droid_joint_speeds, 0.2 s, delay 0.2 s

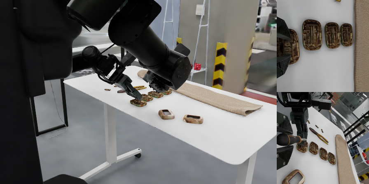R joints 87 -59 -50 -130 -78 11 35, 260 -255 179, 50 77 -41, 50 -64 -59, 26. L joints -5 7 -49 -113 54 44 74, 358 -62 33, 64 -5 -76, -7 -100 1, 33. Camera -428 -941 500, 63 70 -35, 74 -67 0

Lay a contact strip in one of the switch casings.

[0.00, 0.00, 0.00, 0.00, 0.00, 0.00, 0.00, 1.00, -0.16, 0.16, -0.19, 0.10, 0.16, -0.25, 0.00, 0.77]
